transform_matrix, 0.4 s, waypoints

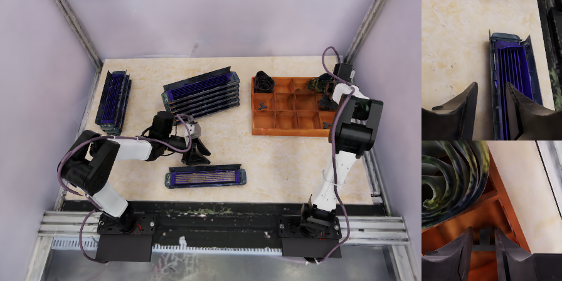R 484 -448 23, 52 -26 -82, -44 -90 1, 26. L 225 32 78, -7 -96 -29, -97 -1 26, 33. Camera -184 -40 956, 48 6 -88, 3 -100 -6
right matrix: 0.738 -0.436 0.516 0.484 -0.353 -0.900 -0.256 -0.448 0.576 0.007 -0.818 0.023; gripper: 0.026
left matrix: 0.246 -0.967 -0.070 0.225 -0.294 -0.005 -0.956 0.032 0.923 0.256 -0.286 0.078; gripper: 0.033

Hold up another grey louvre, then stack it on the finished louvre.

right matrix: 0.738 -0.436 0.515 0.484 -0.354 -0.900 -0.255 -0.448 0.575 0.006 -0.818 0.023
left matrix: 0.258 -0.965 -0.041 0.220 -0.295 -0.039 -0.955 0.034 0.920 0.258 -0.294 0.070; gripper: 0.034
